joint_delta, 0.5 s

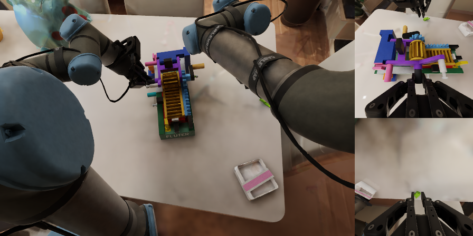R joints -56 -130 -71 -97 80 -43, 607 -119 70, -27 -38 -88, 95 -24 -19, 23. L joints -67 -102 -114 -58 62 99, 547 249 113, 12 -49 -87, -97 -26 1, 22. Camera 84 12 758, 45 15 -88, 16 -98 -8

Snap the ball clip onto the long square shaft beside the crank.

R479485489471481709499 L500500500500500500478
